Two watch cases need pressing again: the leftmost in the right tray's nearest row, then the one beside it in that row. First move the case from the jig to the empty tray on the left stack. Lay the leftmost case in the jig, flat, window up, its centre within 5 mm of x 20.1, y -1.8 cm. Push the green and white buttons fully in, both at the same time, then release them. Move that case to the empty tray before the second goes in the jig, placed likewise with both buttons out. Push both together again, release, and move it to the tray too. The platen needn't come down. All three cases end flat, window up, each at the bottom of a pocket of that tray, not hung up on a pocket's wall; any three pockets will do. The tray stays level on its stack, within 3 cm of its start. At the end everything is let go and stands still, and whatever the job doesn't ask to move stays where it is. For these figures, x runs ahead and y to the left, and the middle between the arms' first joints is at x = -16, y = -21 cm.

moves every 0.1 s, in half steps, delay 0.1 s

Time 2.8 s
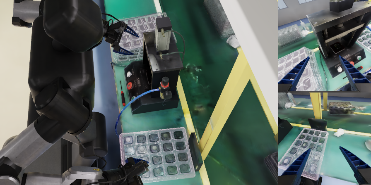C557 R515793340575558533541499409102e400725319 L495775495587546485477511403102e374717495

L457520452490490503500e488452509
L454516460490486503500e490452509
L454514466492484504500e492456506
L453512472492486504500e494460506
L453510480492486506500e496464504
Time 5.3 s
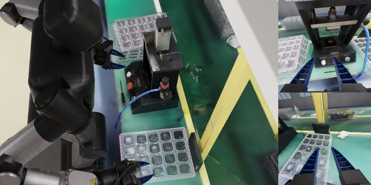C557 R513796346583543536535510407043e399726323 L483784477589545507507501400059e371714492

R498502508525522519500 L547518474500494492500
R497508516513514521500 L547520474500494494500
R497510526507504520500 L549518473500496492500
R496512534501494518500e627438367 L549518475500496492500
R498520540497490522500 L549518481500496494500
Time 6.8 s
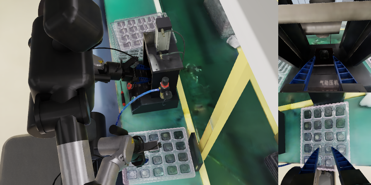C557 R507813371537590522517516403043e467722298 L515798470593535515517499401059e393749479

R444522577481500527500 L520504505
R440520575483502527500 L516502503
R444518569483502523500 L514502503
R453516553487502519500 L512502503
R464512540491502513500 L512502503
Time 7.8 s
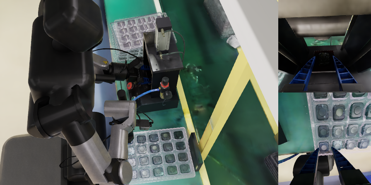C557 R488820392510599502512500401043e477745326 L520800471593534515517499401059e397752479

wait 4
R498508500 L500500500500500500460
R496516498500496500500 L500500498500500500460
R494518498 L500500498500500500460
R496516496 L500500500500500500462
R498512498 L494488498500500500462
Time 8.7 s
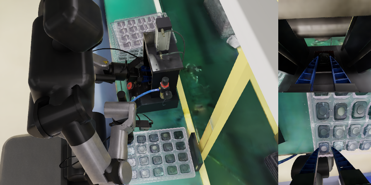C557 R488822391510599502514500401043e477745326 L520800471593534516517499401039e396751479

R498510498e510494499 L486476499500500500462
R498508500e512494499 L452472495
R502506496 L421474492
R500504494 L402488495
R502504492 L398496499
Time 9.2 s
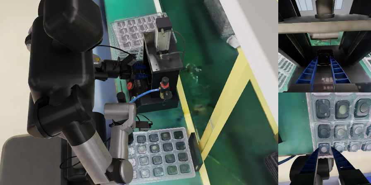C557 R488824391510599502514501401043e478745326 L510793470593533516517499401039e388745480

R502504492 L405502525502496504490
R501504490 L416502546502494504490
R501502486 L434500578502492502490
R501502484 L445502597502490502490
R501502484 L458504610502490502490
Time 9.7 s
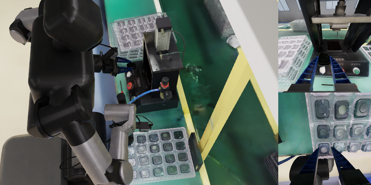C557 R488825391510599503514501401043e478744325 L489792482592534520522499402039e376729485

R499502486 L466506612502490502490
R499500486 L472508614502492500490
R499498486e510492495 L474514612502494500490
R500496492e514492499 L477518603
R500492500 L483516595504498502490
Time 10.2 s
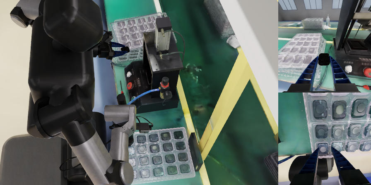C557 R488824389510599502514501401043e479743324 L481795510590534527530498405039e377720499

R498492508 L488514571
R497494514 L493510548
R497498510 L497506524
R498500504 L498502508
hold
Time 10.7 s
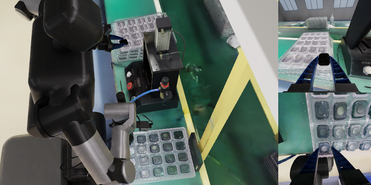C557 R488823391510599502514500401043e480743325 L479798524589534529531500405039e381718506

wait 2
R500504500508500502500 L506512498
R502510502518500501500 L512524497498500502490
R504512494510502501500 L512522497
R500510492 L506514500
R502508500 L502514498
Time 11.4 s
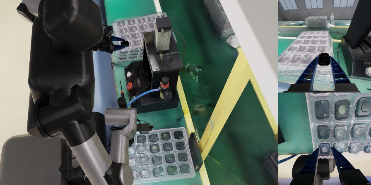C557 R488825391509599509513508401043e478742321 L481801524589535528530500405039e383721505

R500508502 L502512498
R498508500 L502510498
R498506500 L502510500
L502508500
L500502498
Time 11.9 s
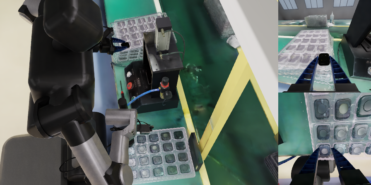C557 R489826391509599509513508401043e478742322 L481804524589535528530500405039e384723505

hold
hold
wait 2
R498500500500500500460 L500502500500500500519
R498500502500500500460 L500500500500500500519
R500502498500500500462 L500500500500500500515
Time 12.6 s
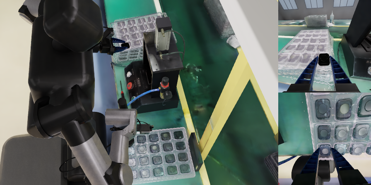C557 R488826392509599509513508401039e478742322 L481804524589535528530500405047e384723505

R500502498500500500462
R500500498500500500462 L496480496
L494458492500502504500
R500492500 L497446472503506510500
R500484500 L500440454505510516500
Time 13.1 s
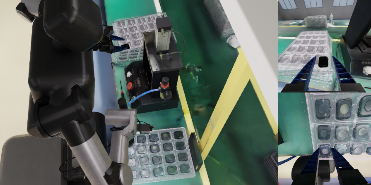C557 R488826392509599509513508401039e478742321 L481798522589537527529501404056e381718505

R502464504502502500490 L503454444505512516500
R504448508504502500490 L507468444505512516500
R505422528514506503490 L511480439505512518500
R508400544522512507490 L515482433505514518500
R513394557528516509490 L512486417511520515500
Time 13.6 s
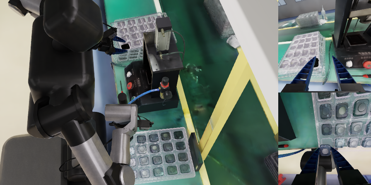C557 R487813395506599515509515401039e480740320 L482789507584550521517511402056e377710505

R514398567535518512490 L511488401515526513500
R514404577539520512490 L502490392520530507500
R514412579539522512490 L496488388524534499500
R505426592541522512490 L488492392526536495500
R503438602541526512490 L485492399528536491500
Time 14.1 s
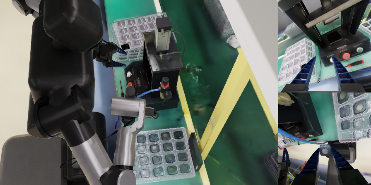C557 R489790414499589545488545411039e480739319 L483786481585552509490532406056e380712507

R498466608536528508490 L481496405529536486500
R496488612532528502490e439562555 L479498407529536486500
R483510601526524501490 L478500417527534487500
R483522593520522501490 L480498425523530487500
R481526567512514501490 L483500441519524489500
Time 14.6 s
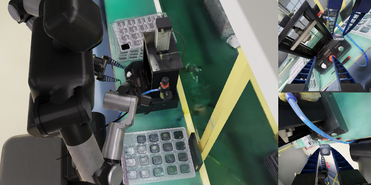C557 R490785441512573567468567433038e469750329 L478784458591540493468558425056e377717500

R484522547508510500490 L488500455516520491500
R495512522504506500490 L495500476508510496500
R494502508 L500500494
R502496502
R502494502
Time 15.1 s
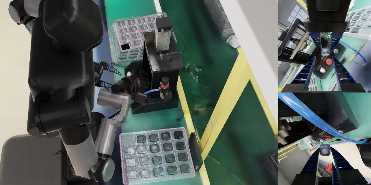C557 R487789448516570570464570438038e461754336 L476784451592537486464566434056e377719499

R502494502
R502496502
R502496502
R500496502
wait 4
L514508497498502500500
L530516492496504498500
L538516494
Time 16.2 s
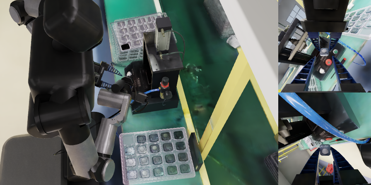C557 R488789449516569570464571439038e461754336 L478785450592537484463565434056e378720499

L536516496496500498500
L528510499
L522506499
L512504499
L504502500
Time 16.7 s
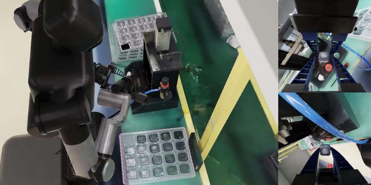C557 R488789449516569570464571439038e461754336 L485788449592535483463565433056e380727497

L500500500
hold
L502500500500500500460
L502500500500500500460
L500500502500500500460
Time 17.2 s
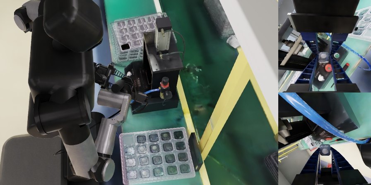C557 R488789449516569570464570439038e461754336 L485789449592535483463565433040e380727497

L500500500500500500463
L500500500500500500463
L500500500500500500463
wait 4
R500500500500500500522
R500500500500500500522
R500500500500500500518
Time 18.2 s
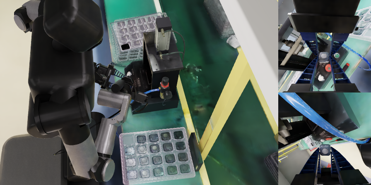C557 R488789449516569570464571439056e461754336 L485788449592535483463565433038e380727497

hold
hold
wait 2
R501492482496500504500
R502484466492500508500
R497482448485500521500
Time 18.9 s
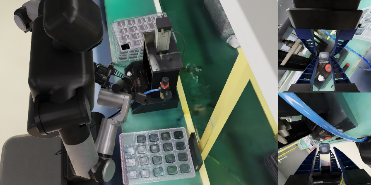C557 R487788447514571569462568437059e463754335 L485788449592535483463565433038e380727497

R487484437478498531500
R487484443478498531500 L506500504494496498490
R485488451478500531500 L511500509488490495490
R488494463483500525500 L521502515477482489490
R493496476489500517500 L527504519467478486490
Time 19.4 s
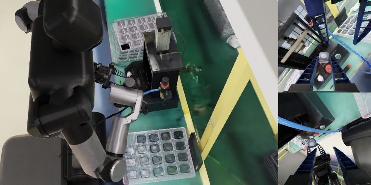C557 R481785433490583555448542426059e472751335 L487789450594532486469560426038e382729496

R497500488492500508500 L535504526463474484490
R504500498e522488493 L538506530459472486490
Re519486487 L542508536455470488490
R504504496 L542510540455468490490
R502504498 L540510544458470496490
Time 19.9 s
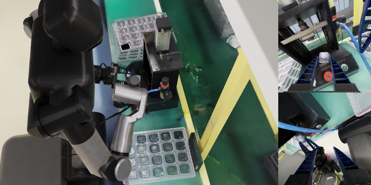C557 R480784431485585551446536424059e477749335 L496790459598518503497528404038e388739493

R502502498 L536510544460474498490
L528506535470480500490
Re511490489 L521504525478486501490
Re511490489 L513500511488494501490
L504498504
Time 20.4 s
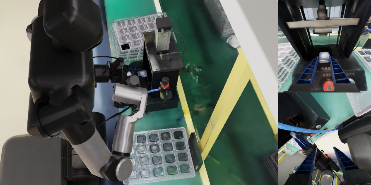C557 R480784431485585551445536424059e478748335 L503793467597521516516500401038e391743489

hold
hold
L522502503
L542506508
L561510511
L567516511
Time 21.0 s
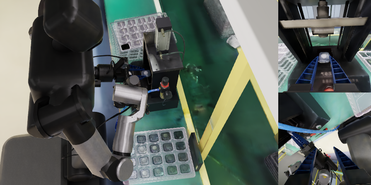C557 R480784431485585551446536424059e479748334 L509794468596521516516500401038e394746489

L550514507
L528512507
L514512503
L510508501
L506510500
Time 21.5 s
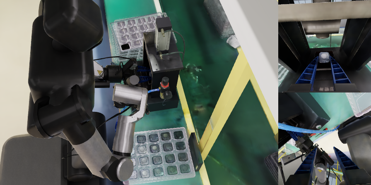C557 R480784430485585551446536424059e479748334 L517798470597521516516500401038e400750487

L504510500
L502506500
hold
hold
hold
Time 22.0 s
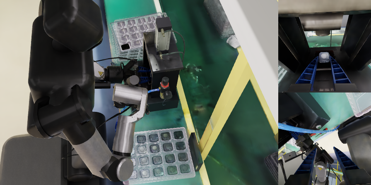C557 R480784430485585551446536424059e479748335 L518799470596521516516500401038e401751487

R502508502496502500540 L502500498500500500521
R506514502490504501540 L502500498500500500521
R508524506482506499529 L488496499500500500517
R511530509476506497511 L474492497
R507538512472508495500e543486556 L446490501498498508500
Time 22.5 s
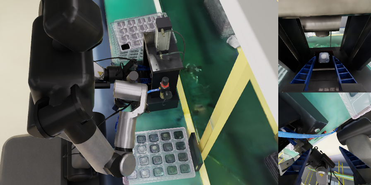C557 R482788431488590542442528423100e481748340 L517798470597520516516500401058e400750487

R507546512470510492500e547480558 L426486506497498514500
R502552508469510488500 L409488517495496520500
R496552506471510485500 L401492525495494524500
R490550505473510483500e517488565 L402512537494492530500
R488546505475510483500e519482563 L408532549492488534500
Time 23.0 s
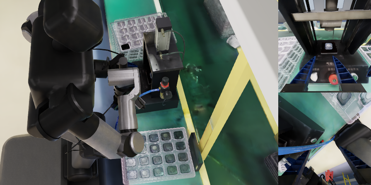C557 R483801432500598518435514425101e488746355 L496796473591536518520499402058e385738490

R494538502479504483500 L427542556492488532500
R492532502483504485500 L441548555494488530500
R492526500487504489500 L462538544497490522500
R490520501492504492500e516480533 L476528531497494516500
R496510500496502496500e523478521 L489512517498498508500
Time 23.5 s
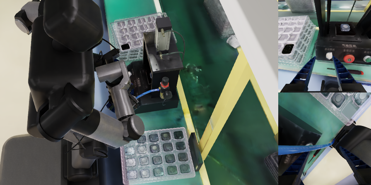C557 R481810432513599502431511428101e488744367 L480807485577560523529499404058e380728496

R506500502 L500500506
hold
hold
hold
R506506502 L508506504
R510512503 L516514505
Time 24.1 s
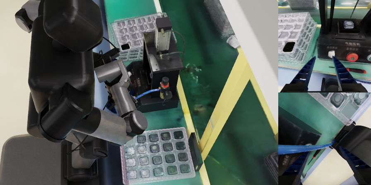C557 R481811433514599501432511428101e491741369 L480808487575562523530500405058e381727498

R512512503e522478507 L516514503
R512510501e528472509 L512510501
R520506499 L508508502
R512506499 L508508500
R508506500 L508506500
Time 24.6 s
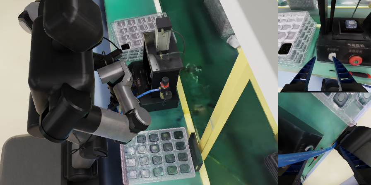C557 R483813433514599501432511428101e495738370 L483811488575561524530500405058e383730498

R508506500e518480507 L506506500
R508504498e518480507 L504504500
R514502497 L504504500
R510502497 L504504500
R510500497 L504504500
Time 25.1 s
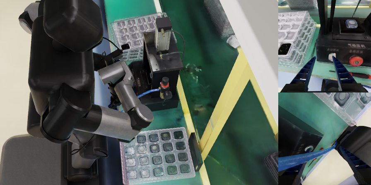C557 R483814434513599501432510427101e497735370 L483811488575561524530500405058e383731497

R510500497 L504504500
R510502497 L504504500
R510502497 L504504500
R510500497 L504504500
R510500497 L504504500
R510502497 L504504500
R510502497 L504504500
R510500497 L504504500
R510500497 L504504500
R500484492498498498500 L496492496
R489466487498496500500 L488480493500500498500
R479434479500482508500 L489464481502502492500
R480412471501468514500e551442477 L495458474501504490500
R496408464501462514500e561426471 L512452459501508484500
R508412462501460512500 L530448452505510480500
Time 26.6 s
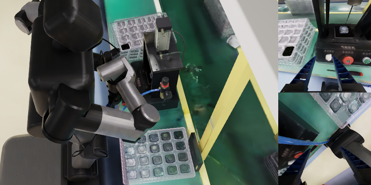C557 R479800427506600501445504417101e503728366 L483803483580555523527500404058e380729495

R513440449500462508500 L544460454505510480500
R515466437500464504500e531446442 L556470457503510480500
R514500417498466502500e522456425 L570486464501508484500
R523524405498464496500 L583496470501506486500
R519548399496470494500 L587506477501504488500
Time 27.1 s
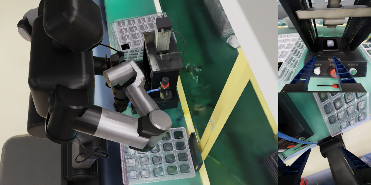C557 R483791411501600501477501403101e512716351 L497795473590540518519500402058e384736490

R513562399498474492500 L587514481502504492500
R509570401498476494500 L578514490500504494500
R507574404496478494500 L568512496
R508578417496482496500 L546512502502500498500
R504578428498486498500 L534506500
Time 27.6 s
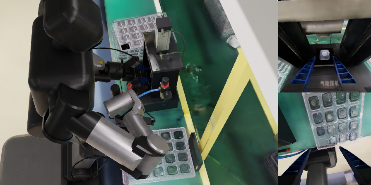C557 R489808388510600501501501400101e507715330 L516799470592535515517500401058e397749487

R505564450498494498500e470520460 L522506501
R498548466e475522477 L518504503
R495524490 L510504501
R498508496 L504502502
R496502500
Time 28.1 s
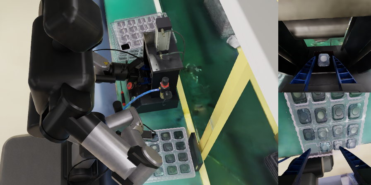C557 R491820379511599500506500400101e502719323 L521800470593534516517500401058e401751487

R496500500
R496500502
R496500502
R496500500
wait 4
R498502500500498500460 L500500500498500498460
R498506500500498500460 L500500500500500498460
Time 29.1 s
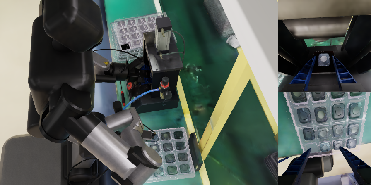C557 R491820379511599501506500400094e502719322 L521800470593534515517500401051e401751487

R498510500500498500460 L498500500502500500460
R498514502500496500477 L498500498500500500463
R498512500500496500489 L492488498498500500463
R498510500 L484476497498500500463
R500508500 L452470495
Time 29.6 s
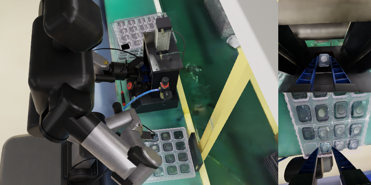C557 R490822379510599501508500400047e501720323 L520798470593534516517500401039e399750487

R500508502 L421472492
R500506500 L406484497
R500506500 L404492503
R500506500 L411498529502498502490
R500506500 L421500554502496502490
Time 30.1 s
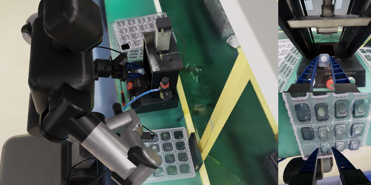C557 R490823379510599501508500400046e501721323 L500793471593534516517499402039e385738489

R498506500 L436498585502494502490
R500504500 L447498599502492502490
R500504502 L462498608504492500490
R500506502e492510496 L468502612502492500490
R500506500e492510496 L472502614502494500490
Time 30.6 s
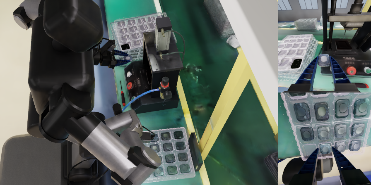C557 R490824379510599501508500400046e501721323 L486793494591534522524498403039e380723500

R500506500 L472502612504494500490
R502504500 L472506612504494500490
R500504502 L472510612
R500506502 L475514601504498502490
R500506500 L479516593
